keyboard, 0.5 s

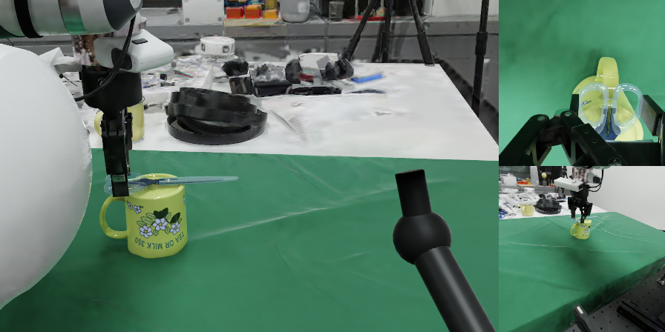R -176 360 775, 0 100 0, -16 0 99, 62. Camera 464, 0 40 92, 100 0 0

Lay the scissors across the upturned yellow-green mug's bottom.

> f1 w1 z19
